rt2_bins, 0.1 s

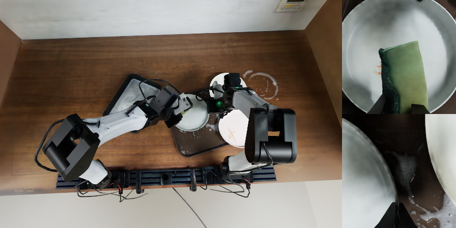R 292 -206 30, 20 33 -92, 10 -94 -32, 3. L 252 -61 76, 27 -49 -83, -88 -47 -1, 18. Camera -44 -24 843, 36 -1 -93, -4 -100 -1

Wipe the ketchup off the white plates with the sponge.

0 128 128 128 128 128 128 255 132 125 122 128 128 125 224
